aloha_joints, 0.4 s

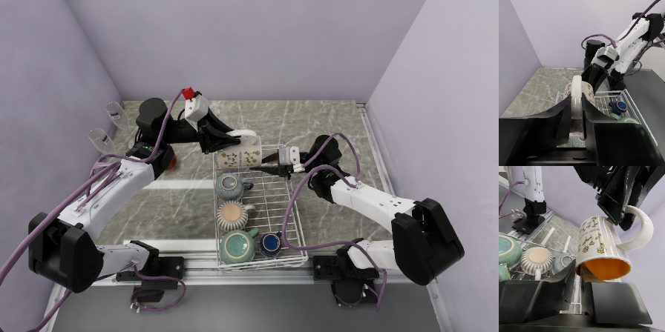R joints 27 77 37 44 -66 -26, 234 -15 262, -8 100 2, 87 6 50, 8. L joints -22 75 58 23 65 -5, 267 34 356, 5 -100 4, -100 -5 0, 17. Camera -119 10 854, 51 -2 -86, -1 -100 1
[-0.385, 1.312, 1.007, 0.396, 1.133, -0.093, 0.20, 0.472, 1.342, 0.648, 0.762, -1.156, -0.451, 0.09]

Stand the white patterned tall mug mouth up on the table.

[-0.383, 1.319, 1.008, 0.406, 1.143, -0.095, 0.52, 0.473, 1.342, 0.650, 0.764, -1.146, -0.438, 0.00]
